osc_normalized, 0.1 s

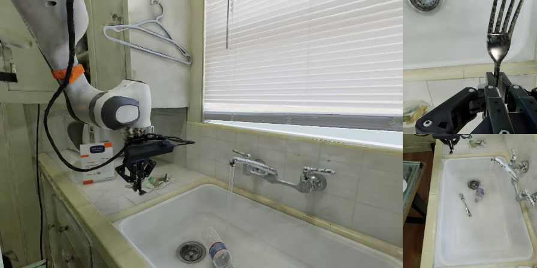R 331 277 271, 2 14 -99, -100 -6 -3, 8. Camera 130 -351 567, 59 79 -18, 80 -60 1

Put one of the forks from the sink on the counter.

[-0.042, 0.079, -0.015, 0.014, 0.000, 0.023, 1.00]
